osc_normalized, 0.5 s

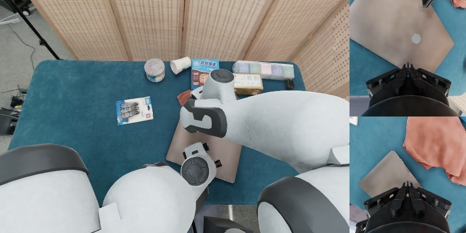R 456 -94 46, -15 3 -99, 64 -76 -12, 1. L 279 -126 37, 16 -25 -96, 43 -86 29, 1. Camera 173 3 832, 37 3 -93, 11 -99 1

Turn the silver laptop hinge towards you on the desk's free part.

[-0.002, -0.001, -0.046, 0.000, 0.000, 0.000, 1.00, 0.001, -0.002, -0.001, 0.000, 0.000, 0.000, 0.99]
